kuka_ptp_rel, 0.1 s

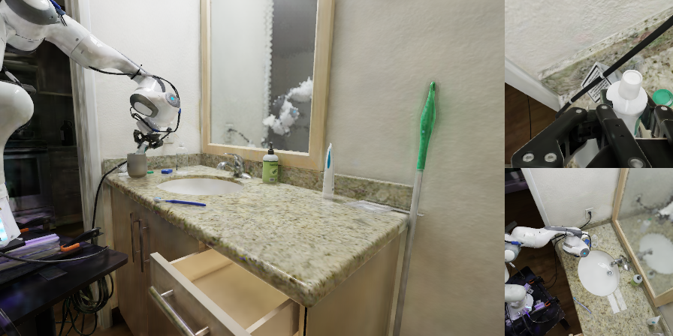R joints 47 31 -58 -117 87 104 81, 622 116 136, 24 76 -60, 73 -55 -41, 31. Camera -271 -842 240, 91 39 -16, 40 -92 2

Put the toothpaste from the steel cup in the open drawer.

PTP_REL {A1 0.07, A2 -0.17, A3 -0.10, A4 -0.13, A5 -0.09, A6 0.03, A7 -0.02}
GRIP(0.5)
